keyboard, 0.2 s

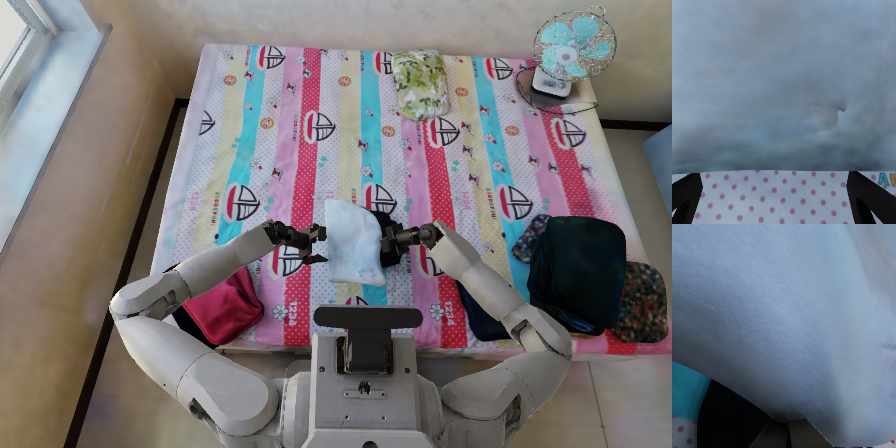R 168 1219 514, -70 71 12, -28 -41 87, 0. L -28 1228 497, 75 66 2, 3 -1 -100, 89. Camera 1391, 1 90 43, 100 -1 0

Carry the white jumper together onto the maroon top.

R> a53 s14 i5 q3 j2 L> a54 r2 s13
